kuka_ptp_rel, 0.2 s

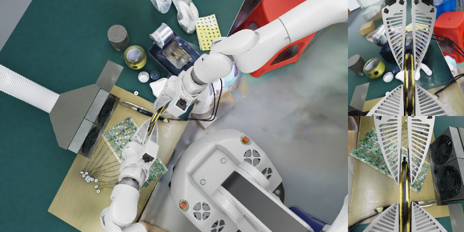R joints 57 -46 -121 -118 45 -27 26, 495 24 177, 20 48 -85, 91 24 34, 17. L joints 55 63 7 -130 -19 28 -43, 481 83 171, 42 -67 -61, -91 -25 -34, 16. Camera 333 120 1074, 12 -12 -98, -71 -70 0

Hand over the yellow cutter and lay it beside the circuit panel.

R: GRIP(0.0)
L: PTP_REL {A1 -0.08, A2 -0.21, A3 -0.06, A4 0.04, A5 -0.16, A6 0.09, A7 -0.10}
L: GRIP(0.0)
